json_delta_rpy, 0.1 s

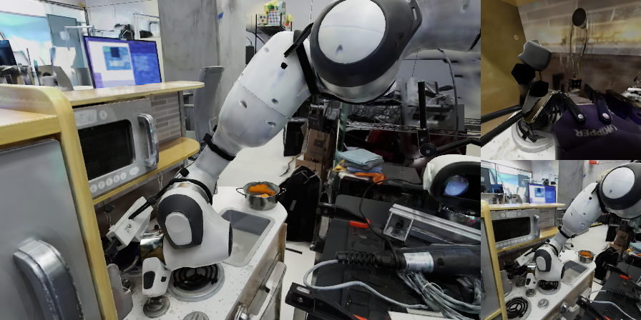R 822 176 73, 89 41 -17, 42 -91 -1, 49. Camera 290 438 476, 42 -84 -34, -89 -45 0

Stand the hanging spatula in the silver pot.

{"arm": {"position": {"x": -0.1, "y": -0.4, "z": -0.1}}}
